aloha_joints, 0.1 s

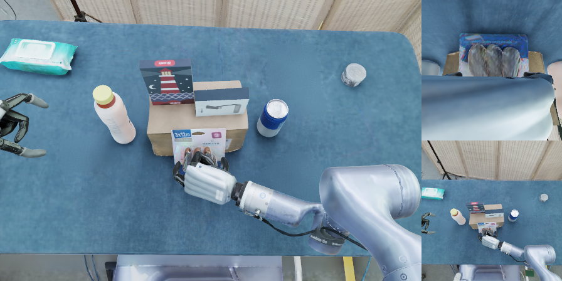R joints 79 -108 -36 -72 -66 87 -66, 371 5 83, 67 5 -74, -9 100 -1, 94, tips -15 79 127, -23 162 129, -26 82 77, -42 82 68, -57 81 56. L joints -7 -68 -30 -86 97 46 -36, 400 340 186, 18 -82 -53, 98 9 19, 88, tips 9 77 129, 23 154 139, 34 77 102, 40 80 69, 56 80 59. Camera 148 7 758, 38 -3 -92, 2 -100 4
[-0.123, -1.184, -0.517, -1.508, 1.691, 0.803, -0.625, 0.83, 0.009, 0.077, 0.129, 0.023, 0.154, 0.139, 0.034, 0.077, 0.102, 0.040, 0.080, 0.069, 0.056, 0.080, 0.059, 1.371, -1.879, -0.630, -1.257, -1.152, 1.512, -1.148, 0.94, -0.015, 0.079, 0.127, -0.023, 0.162, 0.129, -0.026, 0.082, 0.077, -0.042, 0.082, 0.068, -0.057, 0.081, 0.056]

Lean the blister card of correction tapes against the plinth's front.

[-0.123, -1.184, -0.517, -1.508, 1.691, 0.803, -0.625, 0.87, 0.009, 0.078, 0.129, 0.023, 0.154, 0.139, 0.034, 0.077, 0.102, 0.040, 0.080, 0.069, 0.056, 0.080, 0.059, 1.394, -1.796, -0.631, -1.464, -1.168, 1.596, -1.231, 1.00, -0.015, 0.079, 0.127, -0.023, 0.162, 0.130, -0.026, 0.082, 0.077, -0.042, 0.082, 0.068, -0.057, 0.081, 0.056]
